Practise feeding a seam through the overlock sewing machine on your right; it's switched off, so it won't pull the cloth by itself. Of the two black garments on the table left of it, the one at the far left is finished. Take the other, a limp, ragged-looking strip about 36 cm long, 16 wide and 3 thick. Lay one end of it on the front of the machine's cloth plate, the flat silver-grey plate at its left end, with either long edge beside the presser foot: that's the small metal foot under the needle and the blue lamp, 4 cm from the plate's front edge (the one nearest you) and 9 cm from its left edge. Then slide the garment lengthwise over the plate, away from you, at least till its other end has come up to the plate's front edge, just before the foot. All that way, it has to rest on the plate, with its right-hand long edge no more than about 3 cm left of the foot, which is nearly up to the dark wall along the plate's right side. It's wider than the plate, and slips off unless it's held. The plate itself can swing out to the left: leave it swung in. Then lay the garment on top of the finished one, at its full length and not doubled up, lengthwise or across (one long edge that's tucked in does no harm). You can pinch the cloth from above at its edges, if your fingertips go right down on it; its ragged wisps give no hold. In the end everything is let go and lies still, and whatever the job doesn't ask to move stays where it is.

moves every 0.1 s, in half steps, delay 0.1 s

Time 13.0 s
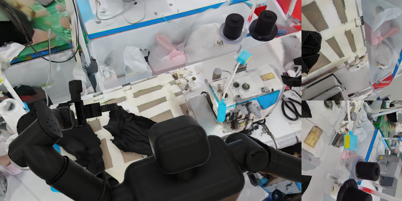C559 R626756439438557553565500576094e646772346 L462792418566558549573436477009e423690333

L500494504
L500496502
L500496502
hold
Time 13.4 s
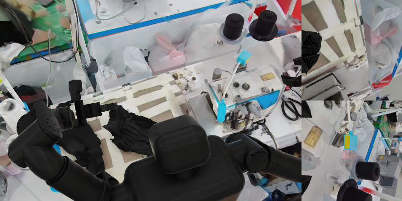C559 R626756439438557553565500576094e646772346 L462792418566557549573436477009e423690332

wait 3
L502502496500498500492e495502493
L506506483498494500492e479508474
L518512466498488498492e460516452
L538512449498486496492e448528434
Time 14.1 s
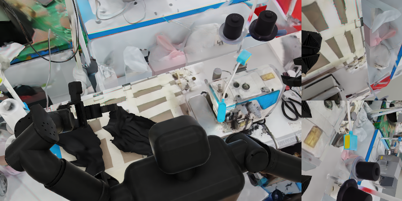C559 R626756439438557553565500576094e646772346 L463793417564557552574436480009e420692329

L557506439498488496492e441540422
L571496437497490494492e442550418
L577484439501494494492e449556423
L576478443504496496492e458556434
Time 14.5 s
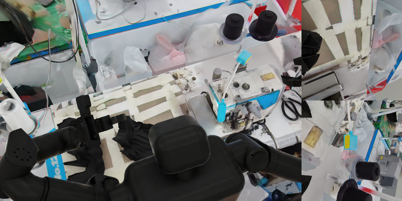C559 R626756439438557553565500576094e646772346 L473794405559557557574434488009e409700314

L563476454e468548449
L543482469e482532470
L518492486e493512489
L505498495
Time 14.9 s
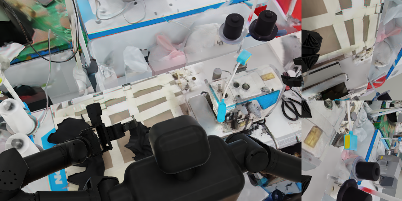C559 R626756439438557553565500576094e646772346 L483790398560555558573433489009e403708305

hold
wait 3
L512502497
L521502493500502498492
L527502491500504498492
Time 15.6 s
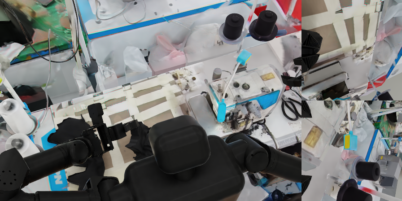C559 R626756439438557553565500576094e646772346 L485790397560555558573433488009e403708306

L529502493500506498492
L531502492
L531502492498504498492e494514519
L523504491e493516511
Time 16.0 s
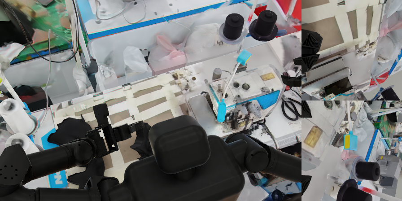C559 R626756439438557553565500576094e646772346 L491790396562554556572432486009e403709309

L523502493500504496492
L527500493
L529500493500504496492
L531502490498506498492
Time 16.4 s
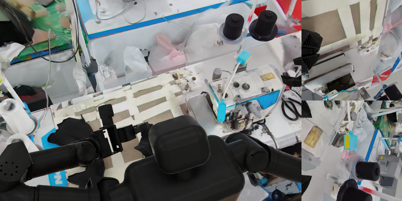C559 R626756439438557553565500576094e646772346 L496790395564553555571431484009e402711313

L531502492498506498492
L531502492e499510526
L519502494e494516515
L521500493500504496492
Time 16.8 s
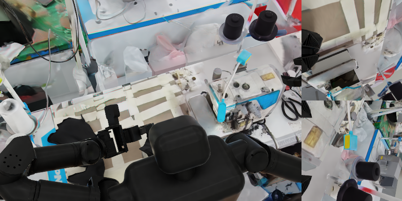C559 R626756439438557553565500576094e646772346 L501790394566554553570430483009e402711318

L526500495500506496492
L530500495500506498492
L530500497500506498492
L532500494500506498492
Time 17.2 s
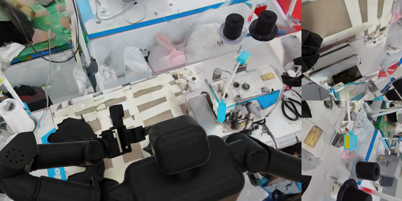C559 R626756439438557553565500576094e646772346 L506790393569552550568429481009e403711322

L531500492500506498492
L521500493
L520500496498506498492e500510516
L526498497498508498492e502508520
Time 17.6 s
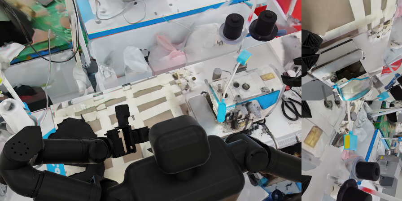C559 R626756439438557553565500576094e646772346 L511790391571552547566429478009e405711327

L528498499500508498492
L530498499500508500492
L528498499500508500492
L530496499500508498492
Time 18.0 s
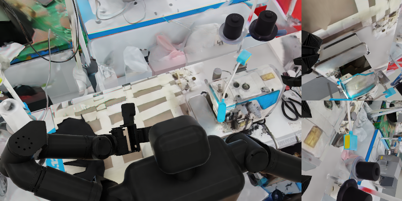C559 R626756439438557553565500576094e646772346 L517789390574552543565428475009e406711332

L518498500
L518498502500506500492
L525496503502510500492
L530496501502512500492e511504525
